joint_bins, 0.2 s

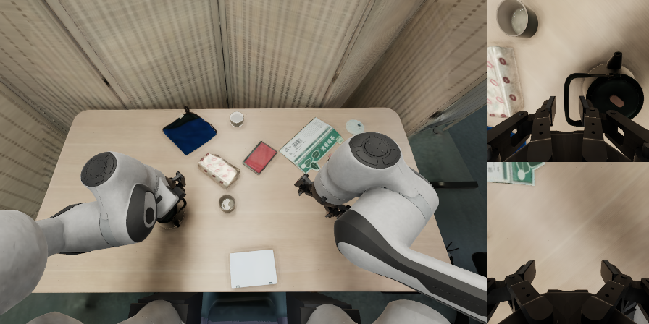R joints 64 -43 -63 -162 -50 127 40, 337 -197 153, 0 0 -100, -66 -76 0, 85. L joints -28 -10 26 -168 -12 167 97, 370 220 97, 15 -13 -98, -72 66 -20, 31. Camera 169 -3 781, 42 2 -91, 2 -100 -1

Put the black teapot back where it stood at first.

128 128 128 128 128 128 128 254 148 105 116 126 150 107 114 92
